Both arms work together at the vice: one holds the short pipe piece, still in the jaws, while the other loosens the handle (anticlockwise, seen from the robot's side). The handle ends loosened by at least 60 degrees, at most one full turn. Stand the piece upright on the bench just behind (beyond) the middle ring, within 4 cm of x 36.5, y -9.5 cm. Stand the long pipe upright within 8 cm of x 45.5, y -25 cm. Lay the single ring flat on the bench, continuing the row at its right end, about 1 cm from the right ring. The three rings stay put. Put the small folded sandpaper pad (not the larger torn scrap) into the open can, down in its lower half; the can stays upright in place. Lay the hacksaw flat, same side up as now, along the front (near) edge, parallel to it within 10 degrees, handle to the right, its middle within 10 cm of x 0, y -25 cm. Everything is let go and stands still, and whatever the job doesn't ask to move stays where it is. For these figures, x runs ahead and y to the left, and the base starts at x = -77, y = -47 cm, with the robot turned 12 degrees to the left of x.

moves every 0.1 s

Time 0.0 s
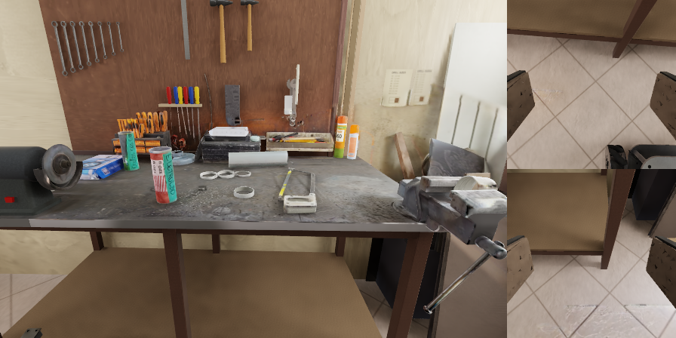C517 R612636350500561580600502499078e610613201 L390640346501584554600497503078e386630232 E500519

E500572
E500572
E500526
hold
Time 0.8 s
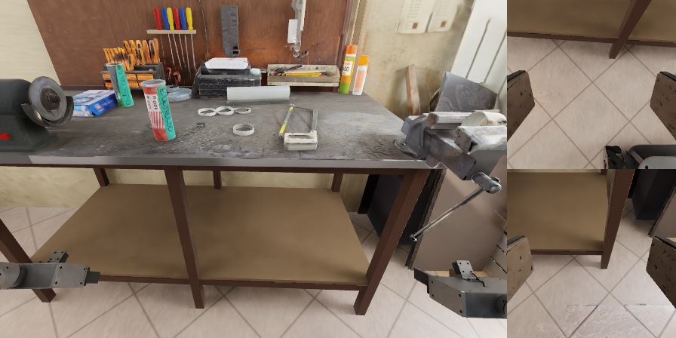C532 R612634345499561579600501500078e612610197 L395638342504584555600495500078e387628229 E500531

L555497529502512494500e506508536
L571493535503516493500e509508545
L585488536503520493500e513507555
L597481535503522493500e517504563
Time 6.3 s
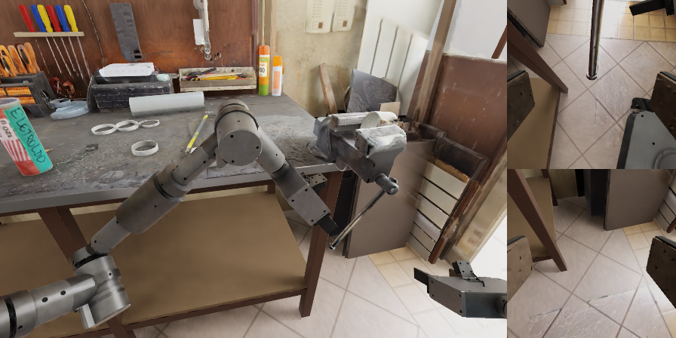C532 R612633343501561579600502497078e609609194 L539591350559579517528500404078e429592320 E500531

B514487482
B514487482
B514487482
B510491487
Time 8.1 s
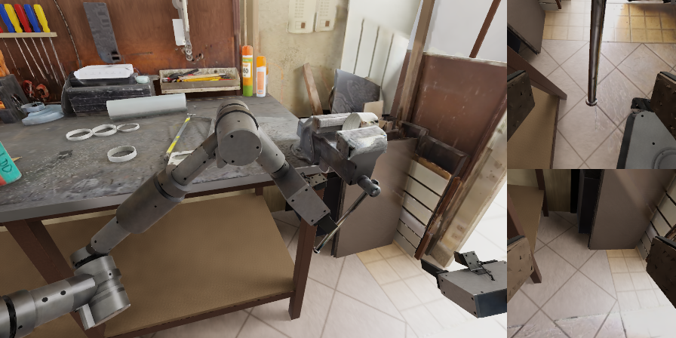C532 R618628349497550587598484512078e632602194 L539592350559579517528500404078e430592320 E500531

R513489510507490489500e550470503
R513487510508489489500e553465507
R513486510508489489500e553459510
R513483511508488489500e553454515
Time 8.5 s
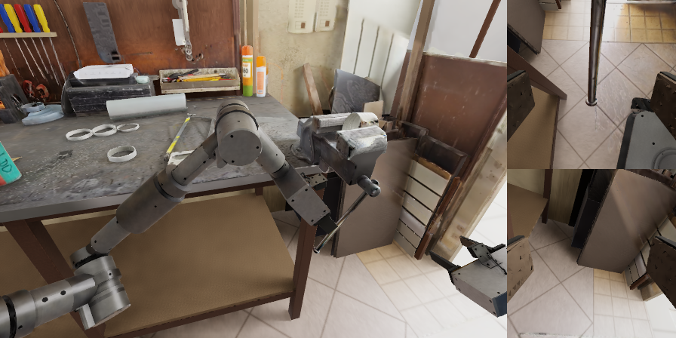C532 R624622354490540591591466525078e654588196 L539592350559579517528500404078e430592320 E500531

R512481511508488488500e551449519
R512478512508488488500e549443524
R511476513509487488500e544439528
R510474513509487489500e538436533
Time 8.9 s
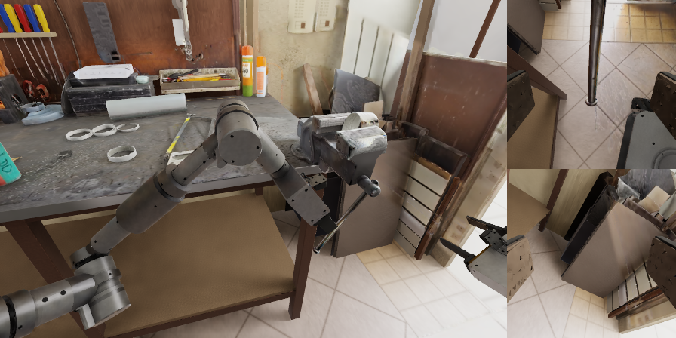C532 R629611360478529593576446535078e676561208 L539592350559579517528500404078e430592320 E500531

R508472514509487488500e532434538
R506470516509487487500e526433543
R505467517509489490500e519432547
R500465518510488489500e511433551
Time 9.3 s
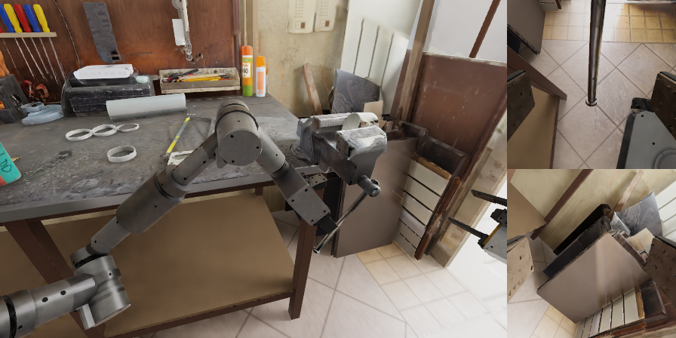C532 R632597367465520592558428538078e686532226 L539592350559579517528500404078e430592320 E500531

R495463519510487490500e503436554
R490463520511487490500e496438557
R485462521511487490500e489442559
R481463521511487491500e482447558
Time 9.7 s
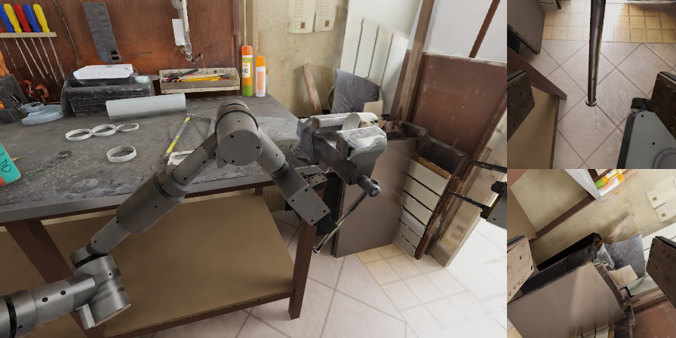C532 R627580376450510586540415534078e683507250 L539592350559579517528500404078e430592320 E500531

R475465519511487492500e476453558
R471467518511487492500e471458556
R467468516511487493500e467465553
R464471514511487494500e464470551
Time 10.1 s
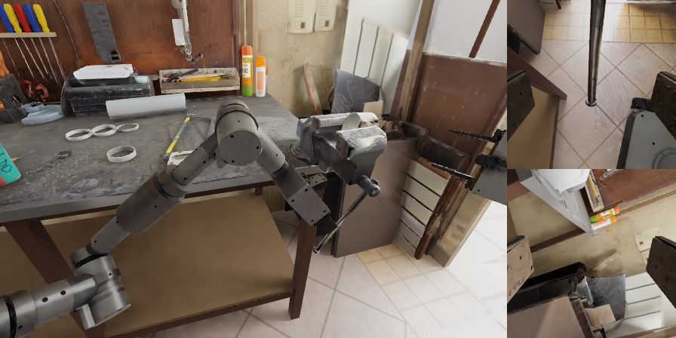C532 R616566382437503577526407525078e673491271 L539592350559579517528500404078e430592320 E500531

R462474511510487495500e462475548
R461478509509487496500e462480544
R461480506509488497500e463485539
R463483503508489497500e464488535
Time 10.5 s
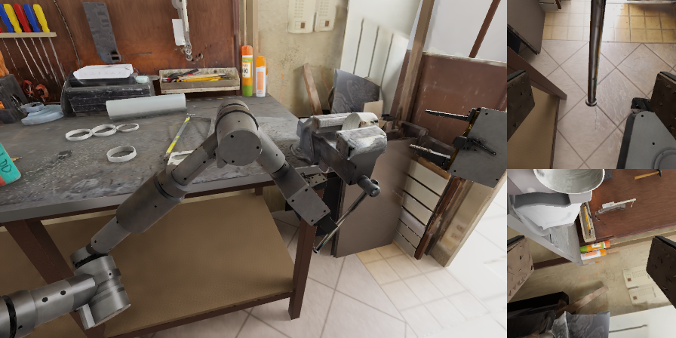C532 R598555386422495563516402513078e656481291 L539592350559579517528500404078e430592320 E500531

R465486502507489498500e466492530
R469489501506491499500e471496526
R474492499505492499500e475497520
R479494498504494499500e479498516
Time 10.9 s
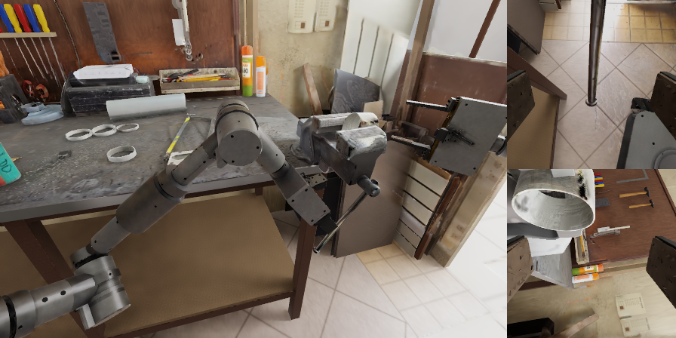C532 R586550386415492552513401506078e644479301 L539592350559579517528500404078e430592320 E500531

R484496499503496500500e485499511
R491499499502497500500e492501507
R497500499e497500503
hold
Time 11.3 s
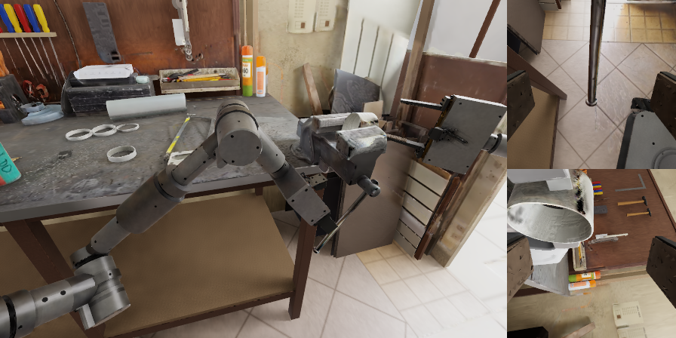C532 R583549386413491549513401504078e640478304 L539592350559579517528500404078e430592320 E500531

hold
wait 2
R498500501499500500492 L503504501499500500494
R497499503499500500492 L507507502499500500494
R497499503500500500485 L509508502500500500488
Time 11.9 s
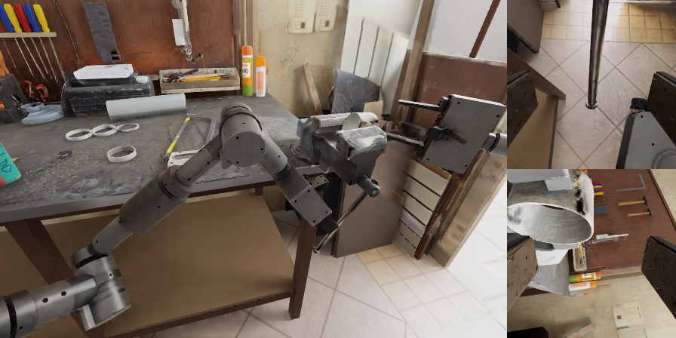C532 R583549386413491549512401504071e640478304 L540593351558579517528499404074e430592319 E500531

R496499503500500500487 L509509502500500500489
R496499503 L508509502e499496503
R497499503500501500487 L509509502500501501488e498495504
R496499503500501500487 L509509502500501501488
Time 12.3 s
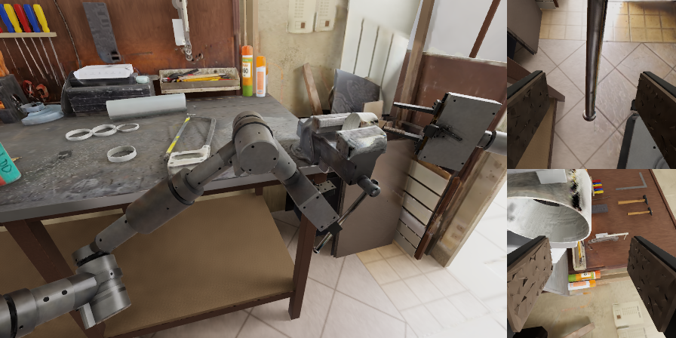C532 R581548388413491549512401504049e639478304 L545597351558580516528499404055e431591320 E500531

R496499503500500500495 L508508501
R496499503500500500486 L508508501500500500488
R496499503500500500487 L508509502500500500489
R496499502 L507508502e498496504
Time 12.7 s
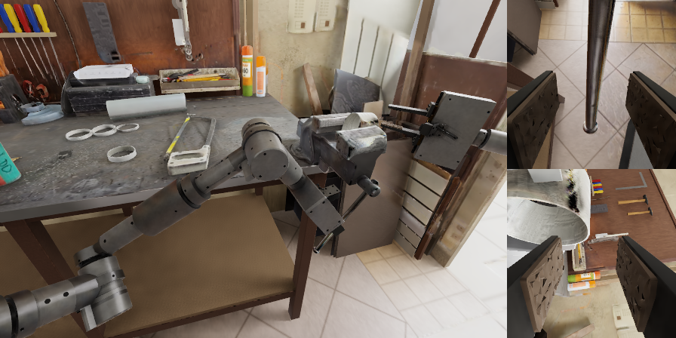C532 R580548389413491549512401504035e638478304 L548600352558580516528499404044e432591319 E500531

R497499502 L505506501e497495505
R496499502500500500487 L504506501500501500489
R494500502500500500487 L504506501500500500489
R494500502 L504505501
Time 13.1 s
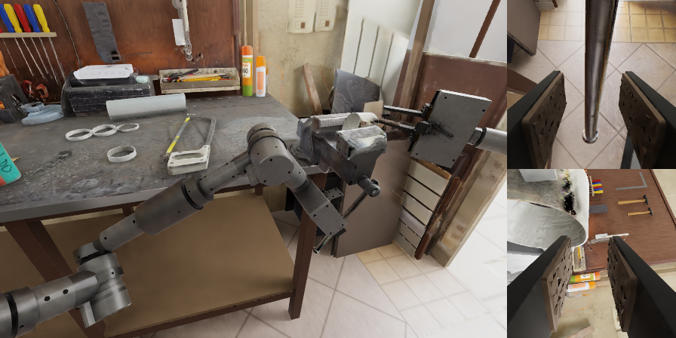C532 R578547390413491549512401504022e637478305 L550603353558580516527500404034e431590320 E500531

R495500502 L504505501
R496500501 L504505501
R496500501 L502504501e497496504
R496500501500500500494 L501503500500500500492e496495505
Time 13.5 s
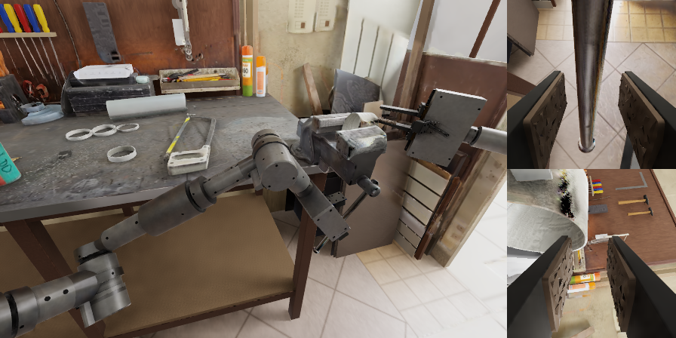C532 R576547391413491549513401504020e636477305 L551605353558580516527499404032e432590320 E500531

R496500501500500500494 L501502500500501500492
R496500501 L501501501
R496500500 L501501500
R497500500 L501502500
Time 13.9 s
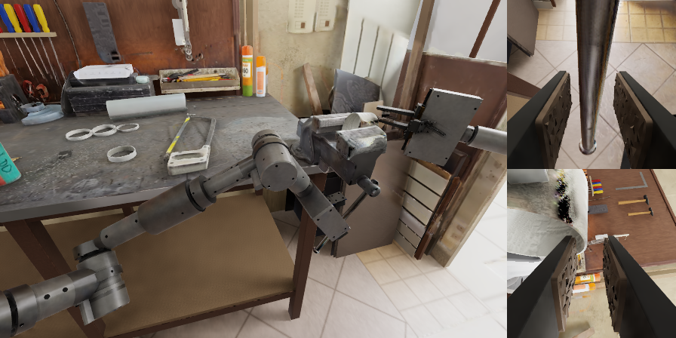C532 R574547391413491549513401504016e636477305 L552606353558580515527499404027e431589321 E500531

R497500500 L501502500
R497501500 L501501500
R497501501 L501501501
R497500501
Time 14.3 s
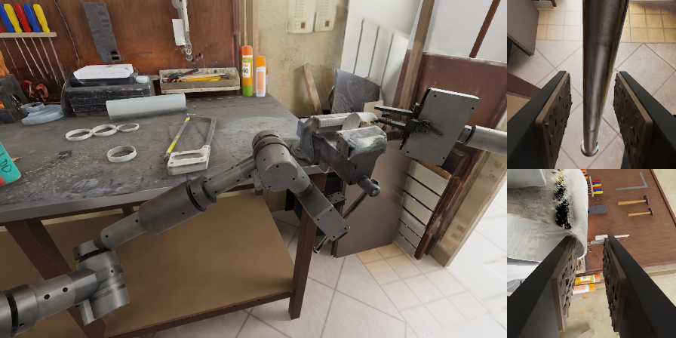C532 R573547391413491549513401504016e635477306 L552606353558580515527499404027e431589321 E500531

R497500500 L501501500e498496504
R498501500 Le497495504
R498501500 L500501500
R497500501 L501502500
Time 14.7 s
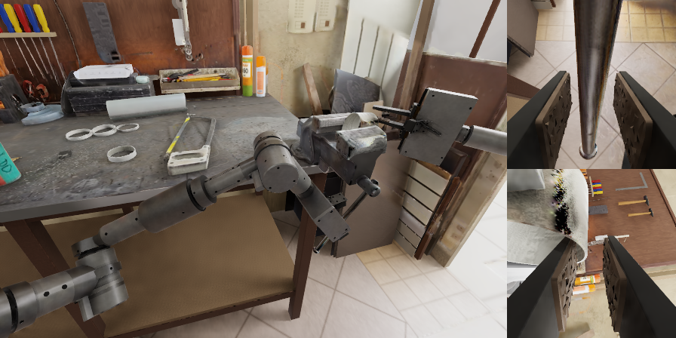C532 R572547392413491549513401504016e635477306 L552606353558580515526499403027e430588322 E500531

R497500501 L501502500
R497501500
L501501500
R500500500500500500483 L501501500500499500473
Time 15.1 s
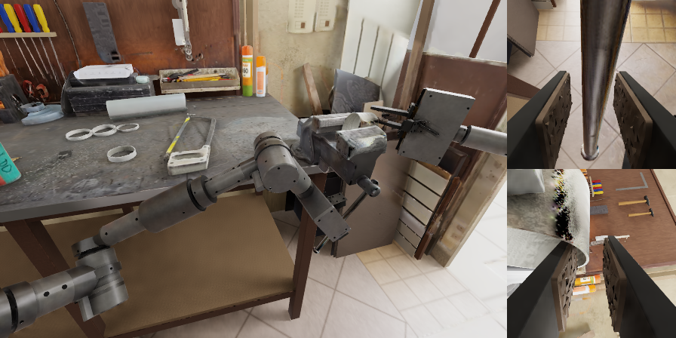C532 R571547392414491549513401504011e635477306 L553607353558580516526500403019e430588322 E500531

R500500500500500500483 L500500500500500500473
R499499500500500500495 L500500501500500500490
L500501500499499500490
L500500500499499500490
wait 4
L505502501501499496490
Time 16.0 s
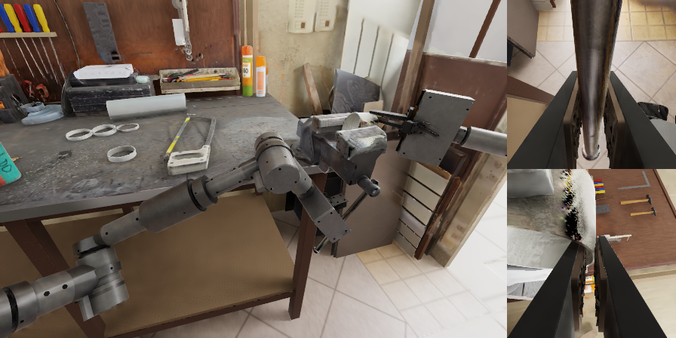C532 R571548391414492550512401505005e635477306 L553607353559579516525501403011e430589321 E500531

L510504502502499491490
L512504503502499489490
L513504504503500488490
L511504504503500489490
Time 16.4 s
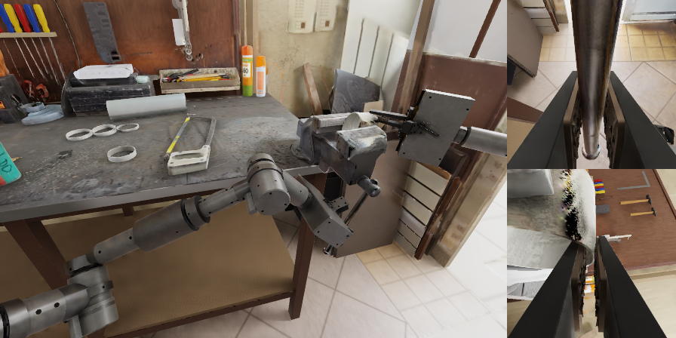C532 R571548391414492550512401504004e635477306 L558609355570568519525502403011e426597317 E500531

L511503503502499489490
L513502504502499488490
L512502504502500489490
L512501503502500489490e492512491
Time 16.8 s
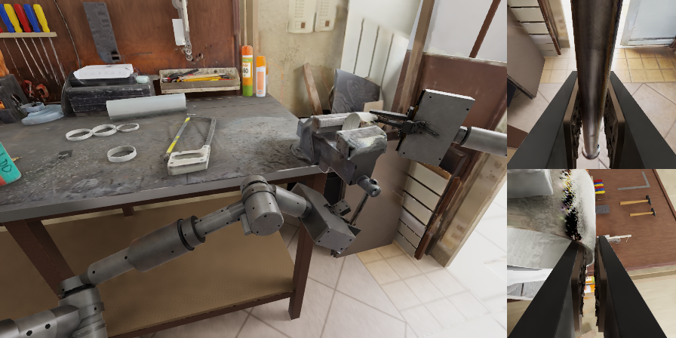C532 R571548391414492550512401504004e634477306 L564609356581555522525502403011e424604312 E500531

L513500504503499488490
L511500504502499489490
L511499504502500489490
L513498504503500488490
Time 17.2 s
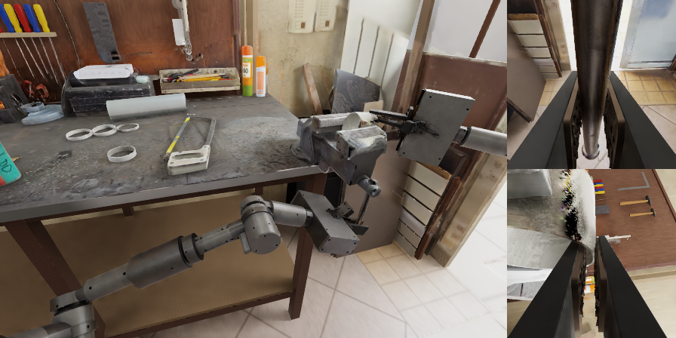C532 R571548391414492549512401504004e634477306 L569609358589539524525502403011e422608307 E500531

L512498503502499489490
L511498503502500489490e497504496
L512496504503500488490e497502499
L511496504502500489490
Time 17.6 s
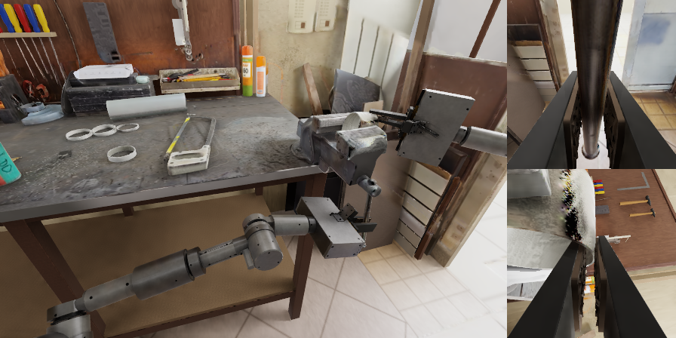C532 R571547391413491549512401504004e634477306 L575607359594522526526502403011e421610304 E500531

L511495503502500489490
L512494504503499488490
L511494503502500489490
L510493503502500489490
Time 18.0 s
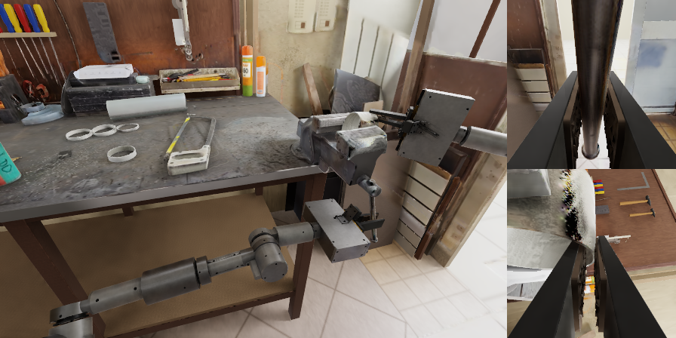C532 R571547391413491549512401504004e634477306 L580605361596504527526502404012e423610304 E500531

L511493504503500489490
L510492503503500489490
L510492503502500489490
L511490503503500488490
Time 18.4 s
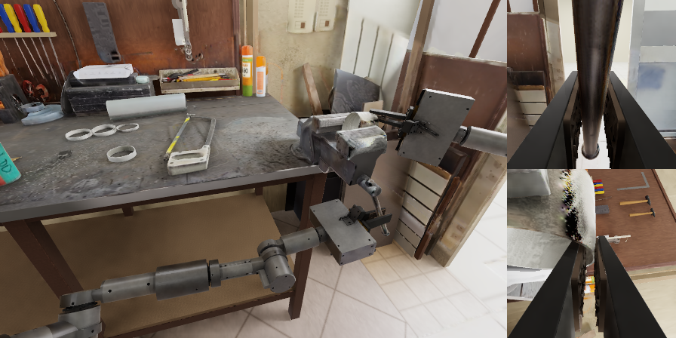C532 R571547391414491549512401504004e634477306 L584601362596487526527502404012e427606307 E500531

L510490502503500489490
L509490501502500490490
L508491502502500490490
L505494500501501494516
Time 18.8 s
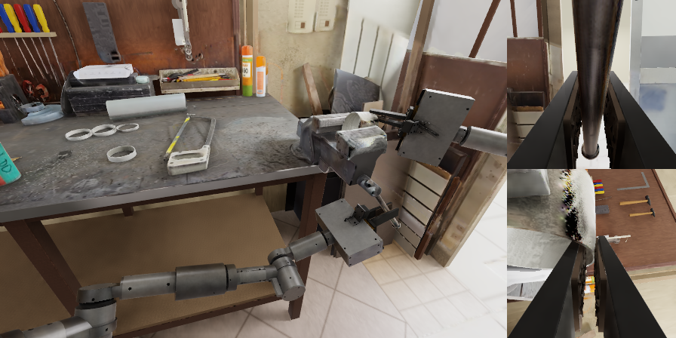C532 R571547391414491549512401504004e634477306 L588598363592472526526498404016e435602307 E500531

L502498500500501499516
L501500500504499501506
L500500500504499501500
L500500500503499501500
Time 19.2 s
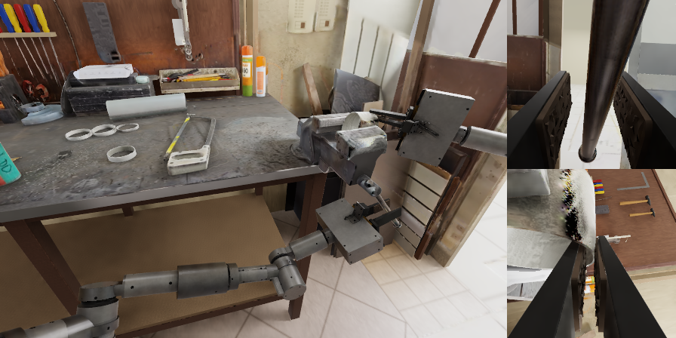C532 R571547391414491549512401504004e634477306 L588597364592471526526496403027e436601308 E500531

L500500500503499501500
R506498502 L494502498502499501508
R511497503 L489504497501499500508
R511496503 L488505498
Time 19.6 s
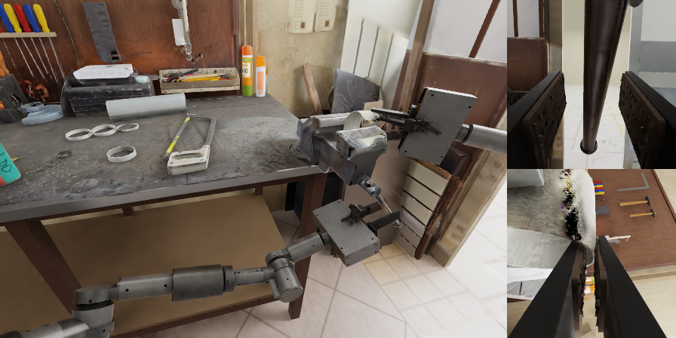C532 R572547392413492549512401504004e634477306 L586598363592471526527498404035e433603307 E500531

R510496503 L489504495501500500511
R511495503 L489503492501500501512
R512494503 L489504492
R512494503 L489504492
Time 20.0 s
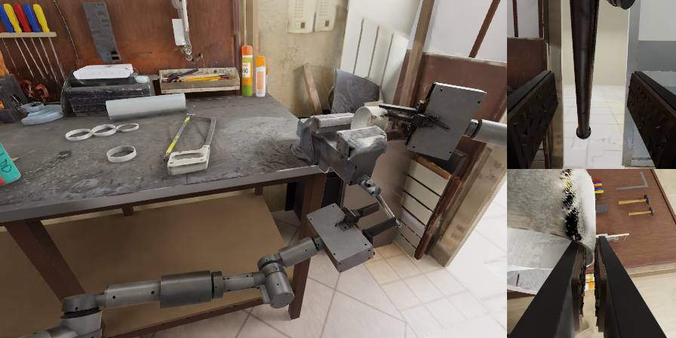C532 R577545393413492549512401504004e636477305 L581599360592471526526499404046e427607306 E500531

R510495503 L490503493
R508495502 L494501491e491505498
R507493502 L498499489e494505497
R506493502 L499499488
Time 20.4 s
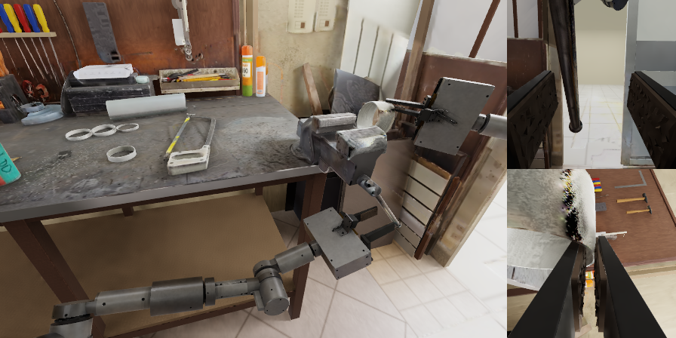C532 R581542395413492549512401504004e637476303 L578599355592471526527499404046e423610304 E500531

R505494501 L499499489
R505495501 L499499491
R505496501 L500499492
R504496501 L500499492
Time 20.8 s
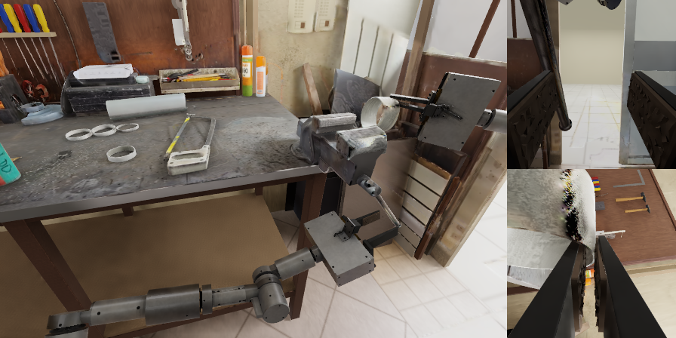C532 R583540395413491549512401504004e637475302 L578598352592472526527499404046e422612301 E500531

R503496501 L500499493
R503497501 L500499494
R503498501 L500500496
R502498501 L499500496
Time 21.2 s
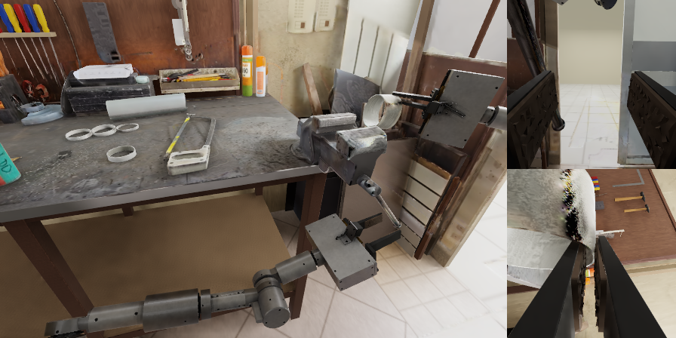C532 R584538396413491549512401504004e638475301 L578598349592472526527499404046e422614299 E500531

R502498500 L499499496
R502497500 L500499496
R502497501 L500500496
R502498501 L500500496e498499502
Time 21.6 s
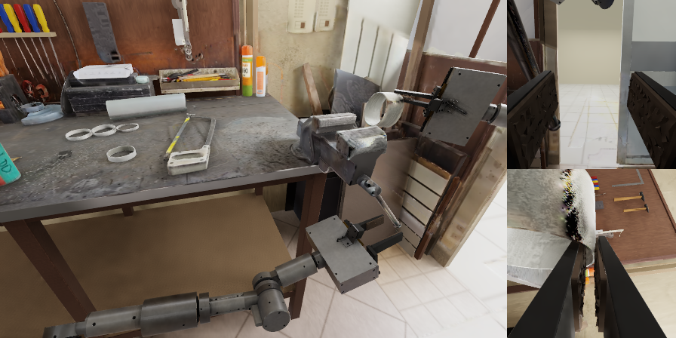C532 R585537396413491549512401504004e638475301 L578598347592472526527499404046e422615298 E500531

R502499500 L500499497e498499503
R501499500 L500499497
R501498500 L500500497
R501498500 L500500497
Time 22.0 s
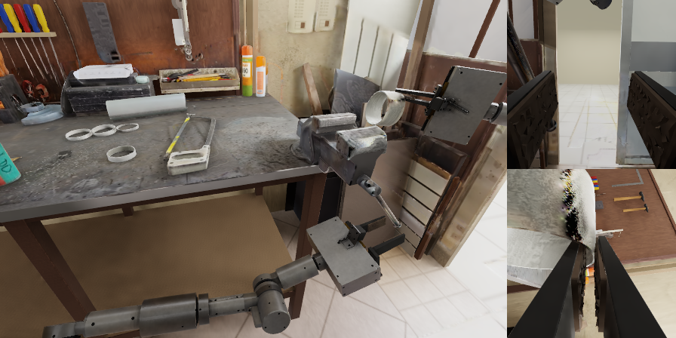C532 R585536396413491549512401504004e638474301 L578597346592472526527499404046e421615298 E500531

R501499500 L499500498
R502499500 L499500498
R502499501 L500500497
R501498501 L500499497
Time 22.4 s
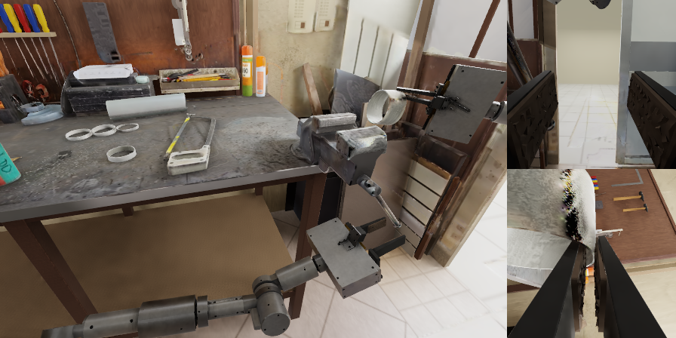C532 R586536396413491549512401504004e638474300 L578597345592472526527499404046e421615297 E500531

R501499500 L500499498
R501499500 L500500498
R502499500 L500500497
R501499500 L500500498
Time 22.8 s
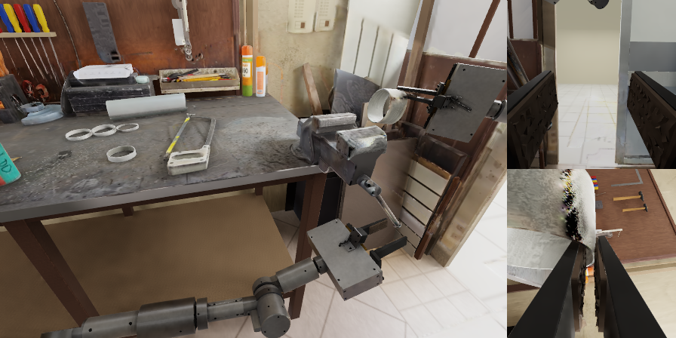C532 R586535396413491549512401504004e638474300 L578597343592472526527499404046e421616296 E500531

Le499498504
Le499498504
hold
hold
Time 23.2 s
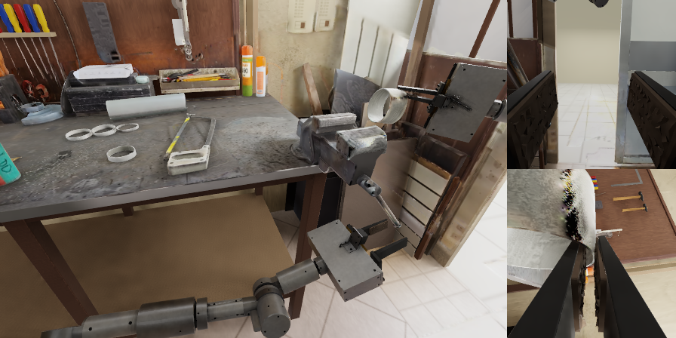C532 R586535396413491549512401504004e638474300 L578597343592472526527499404046e421615297 E500531

hold
hold
hold
R498502499502499495496e495497499
R494508497507496482496e482489498
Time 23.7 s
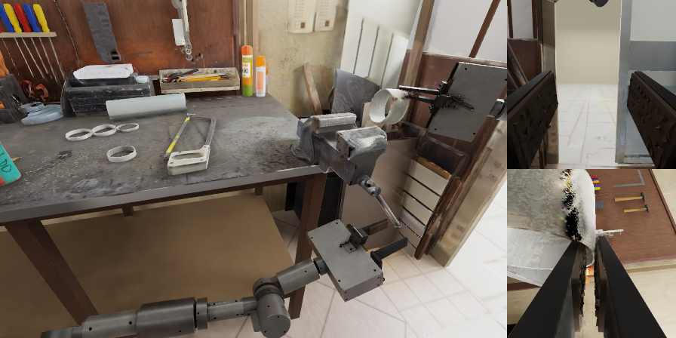C532 R587535396413493549510401503004e638474299 L579597343592472526527499404046e421615297 E500531

R493513496515493467496e466480494
R499511496522490454496e452472487
R513500498527488446496e443469478
R528482502530487441496e437469469
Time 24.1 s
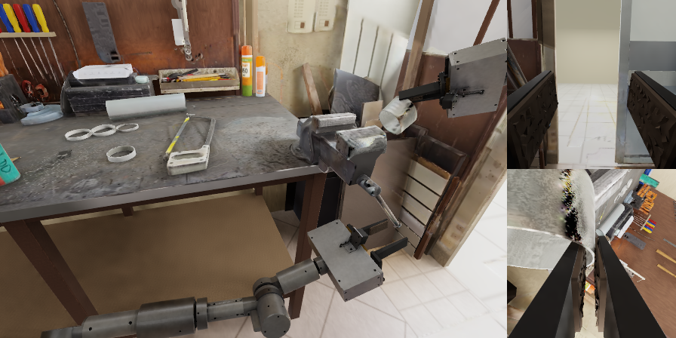C532 R590538395420543542442427464004e616461292 L578597343592472526527499404046e421615297 E500532

R538459505531487442496e438473461
R541444504528489449496e446481460
R535443501521492460496e459488465
R522459499513496475496e475494476
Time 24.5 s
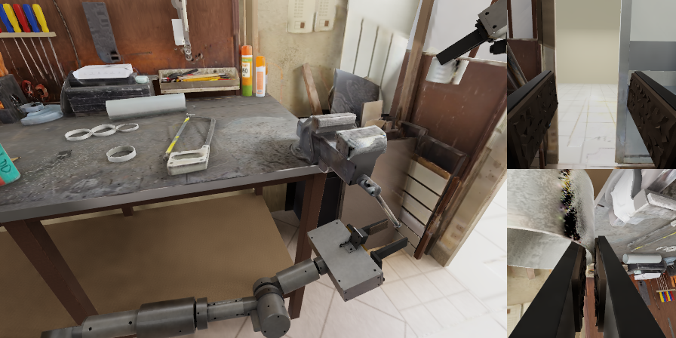C532 R606517396453570555421495439004e596454278 L578597343592472526527499404046e421615297 E500532

R507483500505499491496e490498490
R500497500
hold
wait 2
L500497499502500499500e500499503
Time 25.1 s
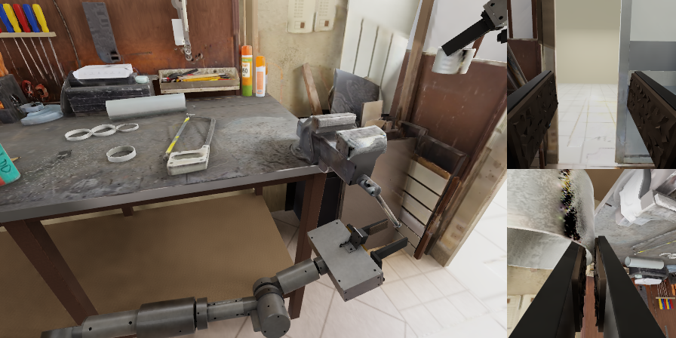C532 R607514397456570556422501438004e594453276 L578597343592471526527500404046e421615298 E500532

L500488496506502499500e498494511
L500477492513504499500e496486522
L499467487519507498500e495478532
L499459478524510497500e495469540
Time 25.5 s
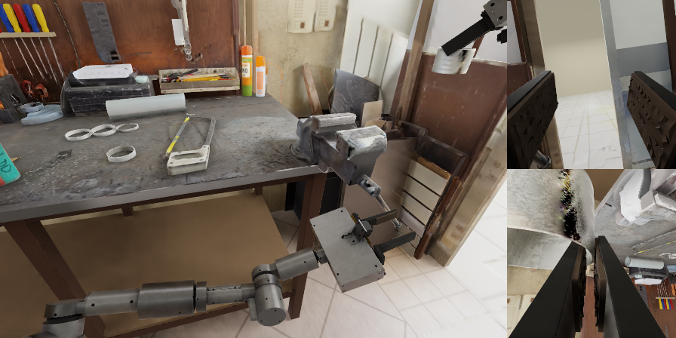C532 R607514397457570556422501438004e594453276 L578586338593465511520520404046e419607308 E500532

L497457468530513497500e495459545
L492461460533517499500e494448548
L486470454536521501500e493437549
L478483452537524505500e494427545
